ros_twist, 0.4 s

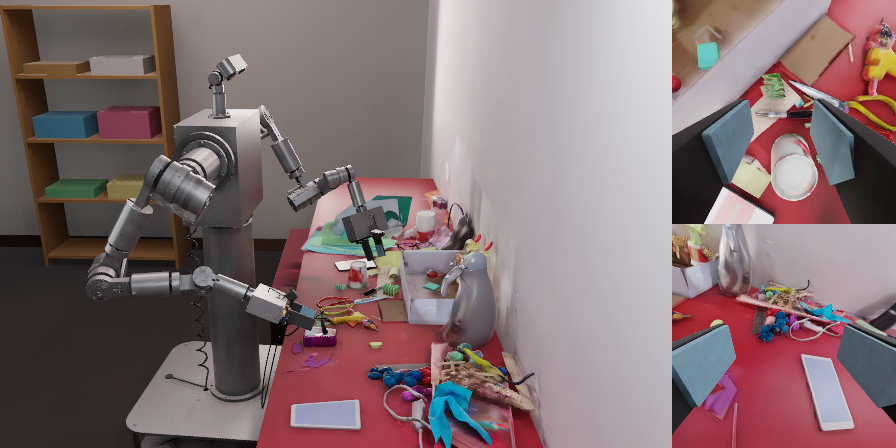R 314 -409 174, 93 -1 -36, 9 -96 27, 82. L 460 117 130, 33 -29 -90, -65 -76 0, 45. Camera 512 -1715 906, -9 93 -34, 100 10 0

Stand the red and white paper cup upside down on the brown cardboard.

right_twist: {linear: {x: 0.000, y: 0.000, z: 0.000}, angular: {x: 0.00, y: 0.00, z: 0.00}}
right_gripper: {position: 0.082}
left_twist: {linear: {x: -0.139, y: 0.071, z: -0.005}, angular: {x: -0.05, y: -0.08, z: -0.20}}
left_gripper: {position: 0.045}
